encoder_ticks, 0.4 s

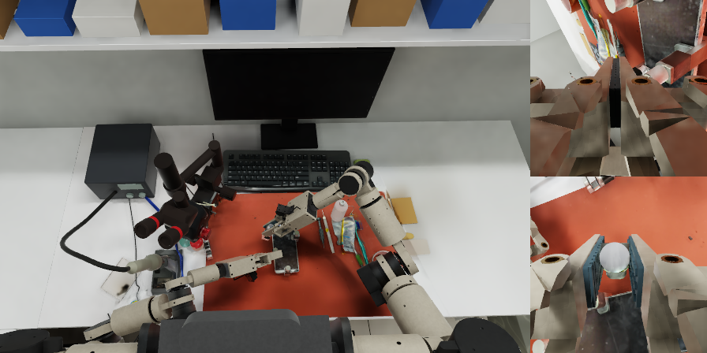R joints 152 -101 60 54 -120 92 -32, 379 -55 112, -10 65 -76, 95 -17 -28, 16. L joints 64 99 -20 -97 -12 50 103, 307 -79 94, 33 -83 -45, 23 53 -82, 0. Camera 7 -23 1190, 45 -2 -89, -3 -100 1
3780,893,2731,2662,678,3099,1681,16,2777,3177,1815,948,1915,2621,3215,0

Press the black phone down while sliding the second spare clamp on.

3796,872,2685,2652,649,3088,1610,0,2779,3226,1782,981,1887,2658,3155,0
